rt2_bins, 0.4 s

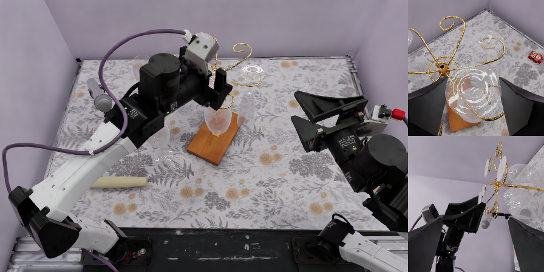R 210 -165 414, 96 29 0, 5 -16 -99, 89. L 320 7 384, 71 -68 -20, -69 -73 3, 68. Camera -169 26 934, 52 2 -86, 0 -100 -3

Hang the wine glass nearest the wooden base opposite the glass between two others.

0 128 128 128 128 128 128 0 115 129 128 131 126 124 100
